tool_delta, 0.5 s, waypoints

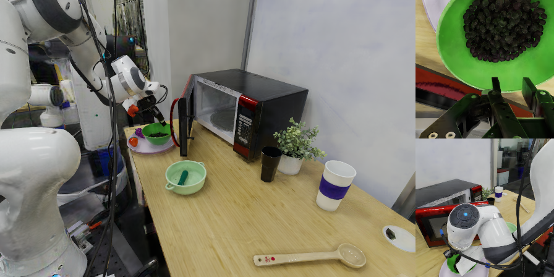R -217 489 990, 38 90 19, -50 3 87, 32. Camera 596, 1 50 86, 100 -1 0

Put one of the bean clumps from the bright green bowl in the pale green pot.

R493496499506493519499
